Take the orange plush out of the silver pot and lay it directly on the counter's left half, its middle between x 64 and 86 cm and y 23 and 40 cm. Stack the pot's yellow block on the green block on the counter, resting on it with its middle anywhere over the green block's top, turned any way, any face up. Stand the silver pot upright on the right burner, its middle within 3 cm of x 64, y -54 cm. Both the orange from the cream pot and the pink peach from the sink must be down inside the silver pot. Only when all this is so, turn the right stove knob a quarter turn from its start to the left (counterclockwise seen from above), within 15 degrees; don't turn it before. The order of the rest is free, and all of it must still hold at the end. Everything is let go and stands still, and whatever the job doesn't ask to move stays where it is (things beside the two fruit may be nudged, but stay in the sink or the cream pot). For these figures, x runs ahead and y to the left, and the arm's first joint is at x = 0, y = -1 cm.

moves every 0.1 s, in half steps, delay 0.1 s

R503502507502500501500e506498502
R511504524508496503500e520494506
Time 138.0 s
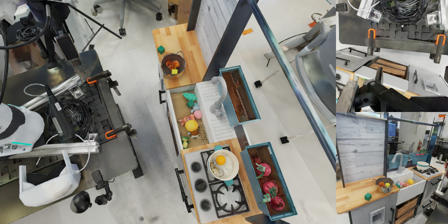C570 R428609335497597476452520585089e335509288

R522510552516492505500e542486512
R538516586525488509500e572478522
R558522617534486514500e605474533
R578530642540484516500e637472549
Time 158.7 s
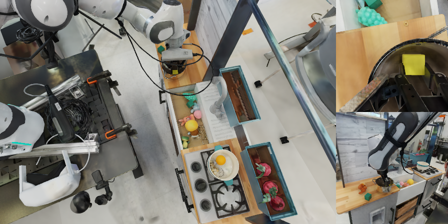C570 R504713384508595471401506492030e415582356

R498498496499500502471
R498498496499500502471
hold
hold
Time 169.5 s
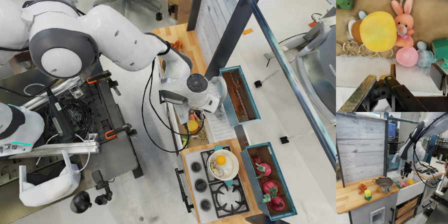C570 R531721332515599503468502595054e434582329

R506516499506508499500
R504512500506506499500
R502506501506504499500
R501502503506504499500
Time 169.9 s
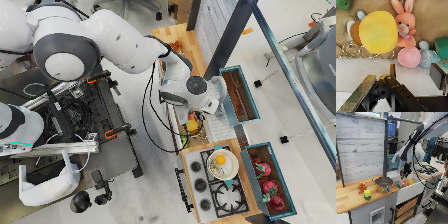C570 R532723331516599503470502595054e435584329

hold
hold
hold
hold
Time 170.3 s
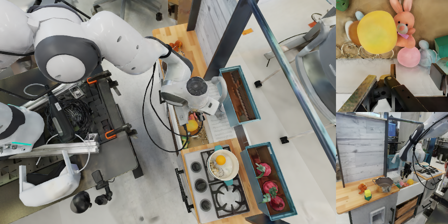C570 R532723331516599504472500596054e435584328

hold
hold
hold
hold
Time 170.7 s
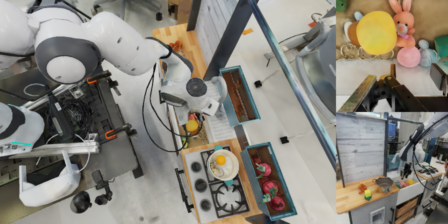C570 R532723331516599505472500596054e435585328

R506520502
R515542502
R518562505
R519572503
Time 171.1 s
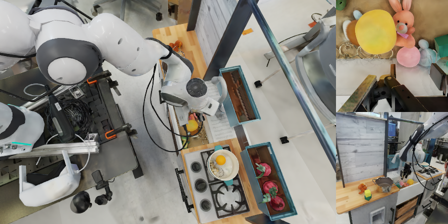C570 R533725332517598505471500596054e435588327

R515572502
R514564504
R513550506
R510540506
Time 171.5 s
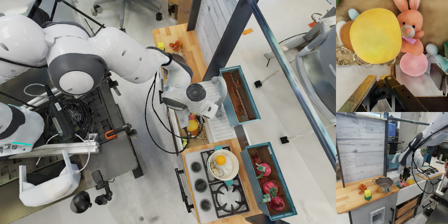C570 R535734331518598506471500596054e435596326

R507532507
R504528505
R501528503
R499528502
